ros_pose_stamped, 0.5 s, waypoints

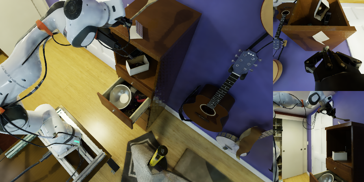R 583 -48 696, 75 6 -66, -8 100 0, 10. Camera 116 -532 1284, 33 31 -89, 68 -73 0
pose: {position: {x: 0.5830, y: -0.0482, z: 0.6962}, orientation: {x: -0.038, y: 0.909, z: 0.017, w: 0.414}}
gripper: {position: 0.0096}

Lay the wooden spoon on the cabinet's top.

pose: {position: {x: 0.5983, y: 0.0364, z: 0.6831}, orientation: {x: -0.027, y: 0.907, z: 0.010, w: 0.420}}
gripper: {position: 0.0003}
